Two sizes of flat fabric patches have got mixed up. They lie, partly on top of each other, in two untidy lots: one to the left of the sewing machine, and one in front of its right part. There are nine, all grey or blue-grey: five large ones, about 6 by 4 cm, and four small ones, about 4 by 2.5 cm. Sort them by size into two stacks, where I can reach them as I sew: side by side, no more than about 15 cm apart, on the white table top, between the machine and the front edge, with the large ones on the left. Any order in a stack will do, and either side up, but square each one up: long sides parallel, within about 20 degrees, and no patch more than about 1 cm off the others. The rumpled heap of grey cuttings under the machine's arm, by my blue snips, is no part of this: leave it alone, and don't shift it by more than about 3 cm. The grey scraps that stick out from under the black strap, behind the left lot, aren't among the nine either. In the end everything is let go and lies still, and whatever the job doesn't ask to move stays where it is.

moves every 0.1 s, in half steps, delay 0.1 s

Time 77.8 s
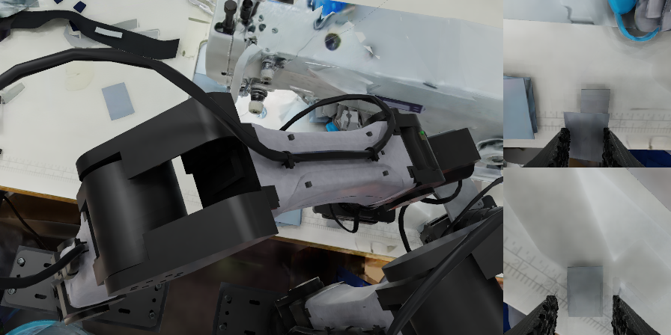C573 R591676275493599511589501546038 L553667284505600505599496488024

R500508500 L499534488493506514500
R502506502 L494538489495506513500
R500506502 L490542490497506513500
R500506502 L490544492497506513500
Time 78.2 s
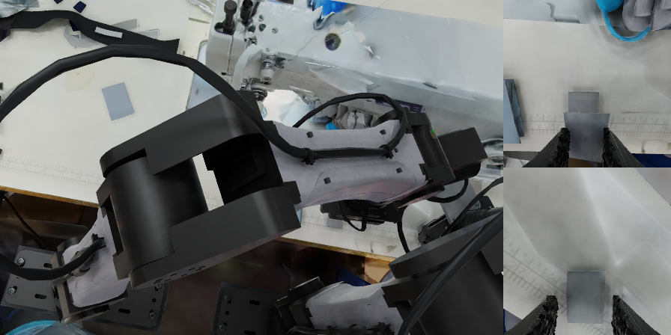C573 R591677275493599511588501548038 L555668284504600503599497488024

R498506500 L492546493496506511500
R498506500 L494548493496506511500
R498504500 L495544495498506509500
L497538496500506508500
